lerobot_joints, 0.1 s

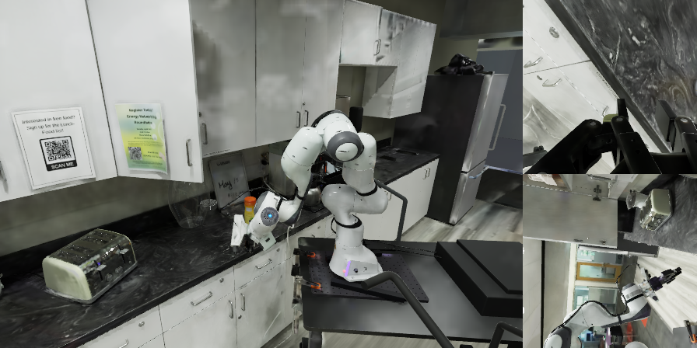R joints 78 21 -72 -152 -76 160 -106, 449 -58 137, 34 -59 -73, -1 -78 63, 33. Camera 302 1081 883, 6 -94 -33, -100 -7 0
{"j1.pos": 77.5, "j2.pos": 20.7, "j3.pos": -72.4, "j4.pos": -151.6, "j5.pos": -75.8, "j6.pos": 159.5, "j7.pos": -106.4, "grip.pos": 37}

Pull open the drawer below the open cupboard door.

{"j1.pos": 82.0, "j2.pos": 18.0, "j3.pos": -70.1, "j4.pos": -150.1, "j5.pos": -70.4, "j6.pos": 164.9, "j7.pos": -100.3, "grip.pos": 37}
